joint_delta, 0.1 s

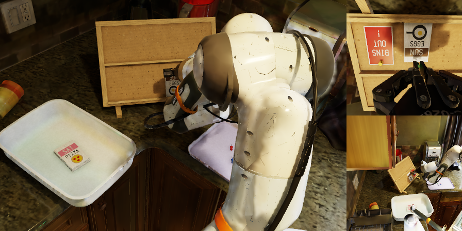R joints 3 22 -1 -129 -17 209 10, 710 90 133, 80 18 -57, -21 98 1, 8. Camera -255 192 837, 73 -8 -68, -4 -100 8

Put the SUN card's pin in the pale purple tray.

R512366482387530394501492
